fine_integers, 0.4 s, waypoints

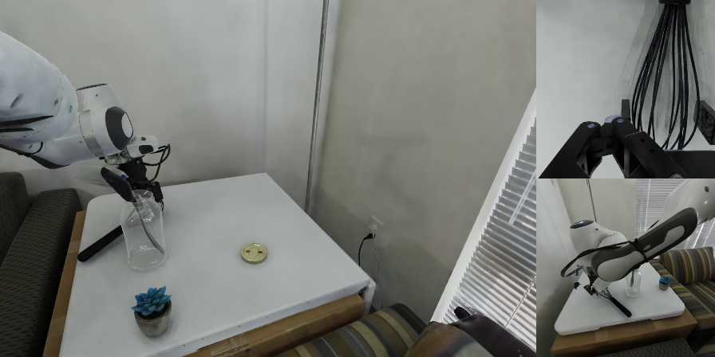R 744 285 30, 19 -10 -98, -13 98 -13, 61. Camera 329 -352 486, 77 46 -44, 54 -84 5
74444,28474,3017,-2117,29460,-1731,6133

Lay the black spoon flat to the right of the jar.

74707,28685,5115,-2078,29461,-1404,7581
